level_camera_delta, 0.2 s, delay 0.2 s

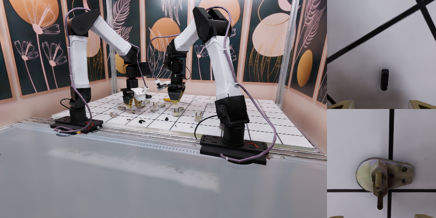R 63 223 901, 0 100 0, 30 0 95, 40. L -151 252 931, 0 100 1, -76 1 -65, 28. Camera 295, 0 28 96, 100 0 0

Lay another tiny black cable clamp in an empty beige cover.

R500500500500500500501 L499530499499507500501
